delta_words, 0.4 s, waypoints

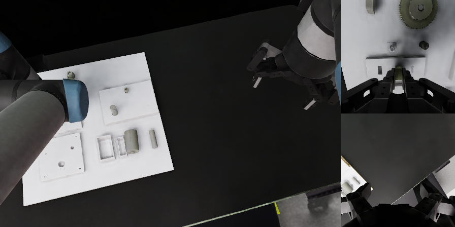R 198 453 245, -1 100 1, 89 2 -45, 85. L -304 715 308, 12 99 -9, 96 -10 25, 11. Camera 760, 0 91 41, 100 0 0

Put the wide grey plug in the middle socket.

L right 3 down 1 near 2 tipaway 2 tipleft 5 close 11
